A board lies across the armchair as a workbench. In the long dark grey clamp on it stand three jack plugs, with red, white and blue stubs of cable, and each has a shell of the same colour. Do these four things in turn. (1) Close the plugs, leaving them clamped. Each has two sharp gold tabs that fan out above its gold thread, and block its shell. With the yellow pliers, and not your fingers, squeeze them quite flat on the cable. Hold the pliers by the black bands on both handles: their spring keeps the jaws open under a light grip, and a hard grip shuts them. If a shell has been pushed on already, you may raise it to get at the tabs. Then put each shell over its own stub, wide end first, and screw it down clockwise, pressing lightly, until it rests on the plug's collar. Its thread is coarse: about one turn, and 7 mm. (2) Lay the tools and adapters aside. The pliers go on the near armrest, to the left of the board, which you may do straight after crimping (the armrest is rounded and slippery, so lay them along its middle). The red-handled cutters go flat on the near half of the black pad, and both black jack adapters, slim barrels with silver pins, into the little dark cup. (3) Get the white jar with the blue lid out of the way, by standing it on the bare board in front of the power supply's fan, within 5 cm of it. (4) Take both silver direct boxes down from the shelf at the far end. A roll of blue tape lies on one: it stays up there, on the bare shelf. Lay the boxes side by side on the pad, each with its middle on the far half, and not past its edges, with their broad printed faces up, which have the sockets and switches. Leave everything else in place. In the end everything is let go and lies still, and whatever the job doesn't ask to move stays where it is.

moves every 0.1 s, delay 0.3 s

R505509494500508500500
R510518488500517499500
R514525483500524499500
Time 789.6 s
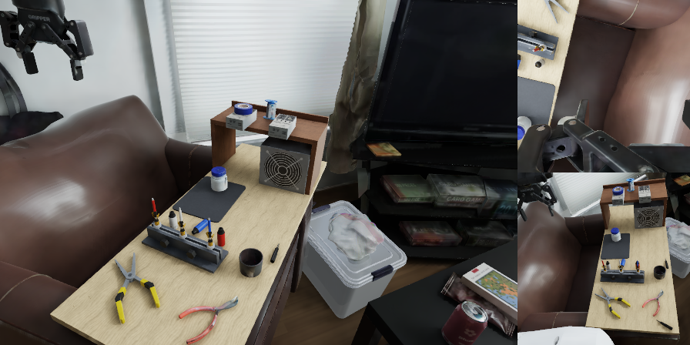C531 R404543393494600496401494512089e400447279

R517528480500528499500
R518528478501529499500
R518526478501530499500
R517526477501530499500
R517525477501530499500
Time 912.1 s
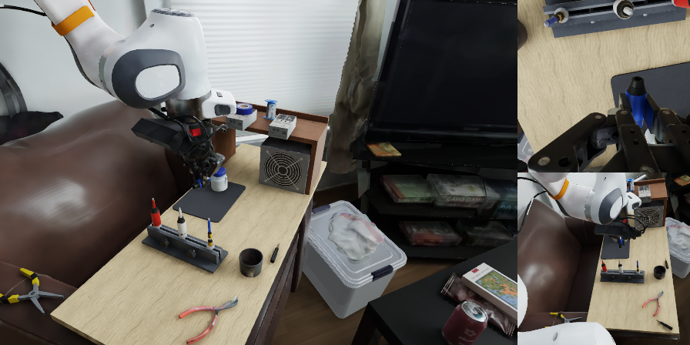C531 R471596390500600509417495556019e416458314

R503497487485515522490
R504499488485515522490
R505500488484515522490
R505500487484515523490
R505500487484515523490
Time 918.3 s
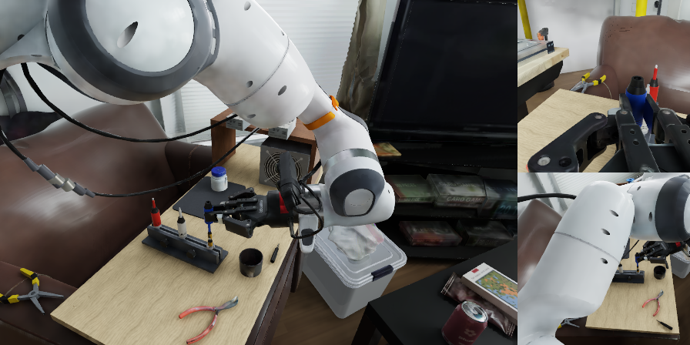C531 R477599366401515503503501600019e468514324

hold
R500508501
R500517501
R499523501
R499525501
R499522501
R501515501
R502511502
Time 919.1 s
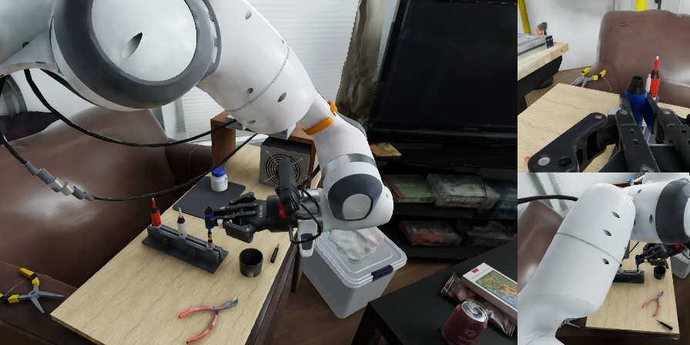C531 R477604366401516503503501600019e468516325

R502509501
R502510501
R501511500
R501512500
R501512500
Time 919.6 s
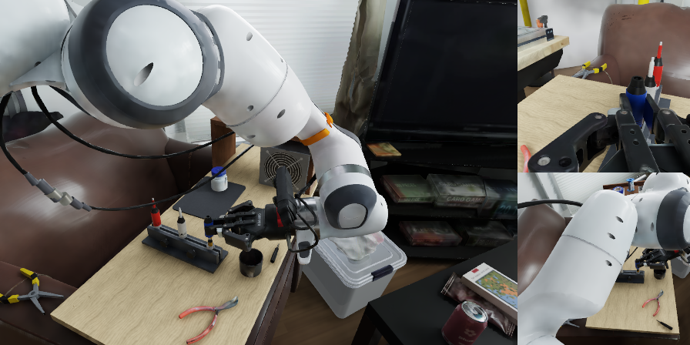C531 R477608366401516502502501600019e468520325

R500510500
R500508499
R500507499
R500507499
R500506499
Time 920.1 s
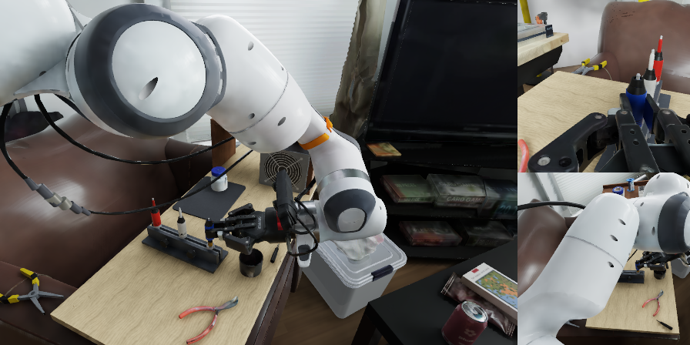C531 R477610366401516502502500600019e469523325

R500506499
R500506499
R500505499
R501503499
hold
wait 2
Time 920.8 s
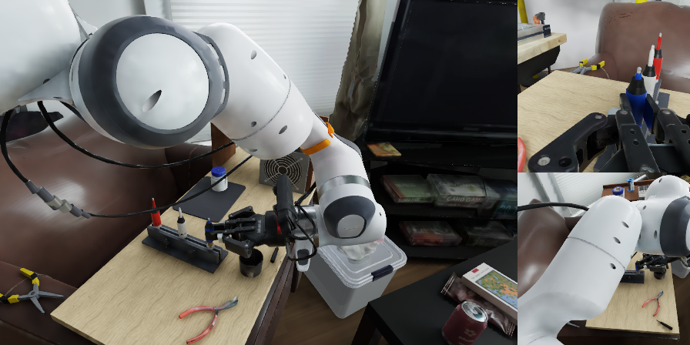C531 R477612366401515504504499600019e470524324

hold
hold
hold
hold
hold
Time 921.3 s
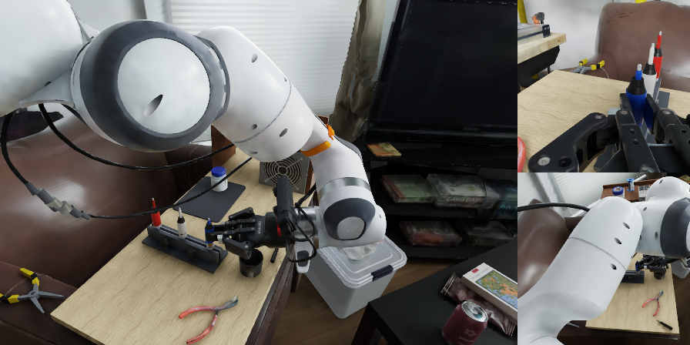C531 R477612366401515504504500600019e470525324

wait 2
R500499499500500500524
R500499499500500500524
R500499499500500500524
R500498501500500500516
R499498502501500500507
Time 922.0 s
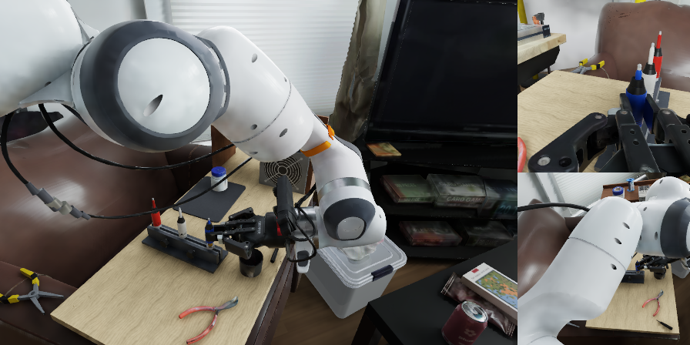C531 R477613366401515504504501600026e470525324

R498498502
R498498502
R498498502
R498498502
R498498502
R499498502
R499498501
R499498501500500492500
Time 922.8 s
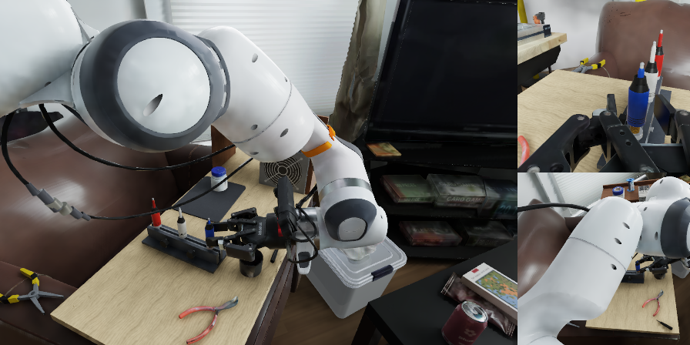C531 R477613366401515504504501600042e470524324

R499499501499500484500
R498498499499500477500
R496494496498499474500
R493492494498499473500
R491492492499500473500
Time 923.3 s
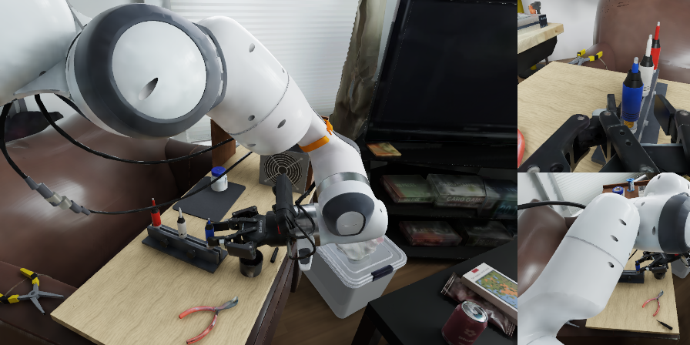C531 R479614367403523505505500600042e468520325

R490493490499500473500
R490494487499501473500
R490495487499501473500
R490494487499501474500
R490494487499501474500
